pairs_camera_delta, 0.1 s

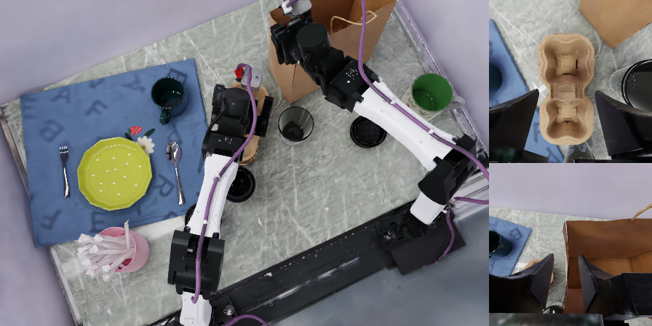R 83 -287 1101, -44 -69 57, 87 -49 9, 39. L -3 -127 1237, 18 -53 83, 97 24 -6, 87. Camera 1309, -1 -21 -98

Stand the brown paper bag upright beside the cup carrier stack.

R: position x=+4 y=-16 z=-59 rotation rx=+1.4 ry=-1.0 rz=-0.2 grip=+1 | L: grip=+1
